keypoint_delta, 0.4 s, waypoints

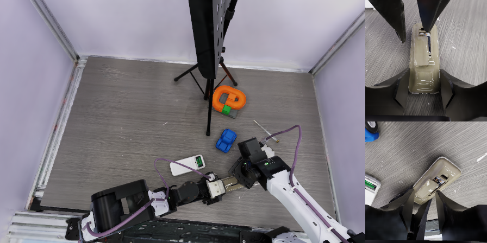R 202 837 142, 0 98 22, 76 14 -63, 37. L 151 875 110, 92 28 26, 27 0 -96, 49. Camera 892, 1 92 40, 100 -1 0

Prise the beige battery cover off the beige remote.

R502495514529515461474498433 L500502500487505541509505462
